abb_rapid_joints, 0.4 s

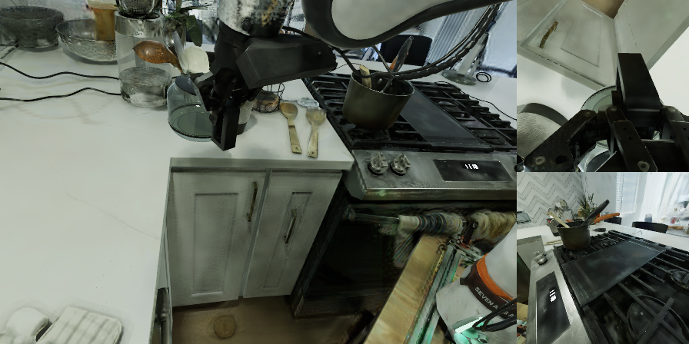R joints -1 0 32 -108 -13 119 46, 545 286 204, 26 -7 -96, 18 98 -2, 26. Camera 228 617 456, 44 -65 -63, -75 -64 14
MoveAbsJ [-0.9,-0.3,32.5,-108.0,-12.7,118.9,46.4], vmax, fine, tool0;
g_MoveTo 26.0;

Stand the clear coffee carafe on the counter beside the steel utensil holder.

MoveAbsJ [7.9,24.6,33.0,-87.9,-26.2,119.5,49.9], vmax, fine, tool0;
g_MoveTo 0.0;
